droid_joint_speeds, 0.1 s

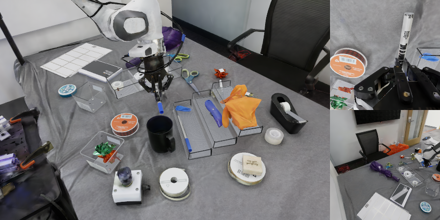R joints 6 41 -18 -104 -9 138 113, 607 -162 68, -12 -28 -95, 91 -41 0, 13. Camera 273 -745 601, 39 64 -66, 82 -57 -6

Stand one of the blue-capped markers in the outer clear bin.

[-0.02, 0.09, 0.03, 0.08, 0.03, -0.06, -0.04, 1.00]
